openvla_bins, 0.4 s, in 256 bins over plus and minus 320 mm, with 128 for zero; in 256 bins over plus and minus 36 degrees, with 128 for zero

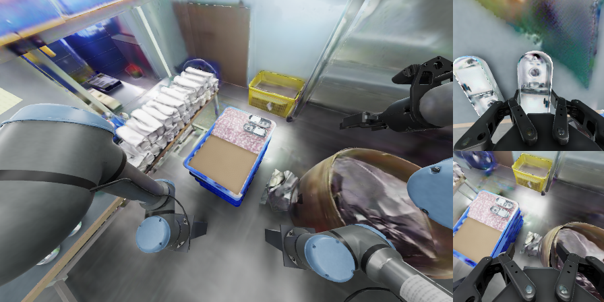R 416 -76 407, 10 3 99, 99 6 -10, 87. L -705 299 551, 7 49 87, 58 -73 37, 66. Camera 761, -7 -49 -87

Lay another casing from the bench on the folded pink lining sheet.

128 128 128 128 128 128 254 145 102 115 126 125 127 156
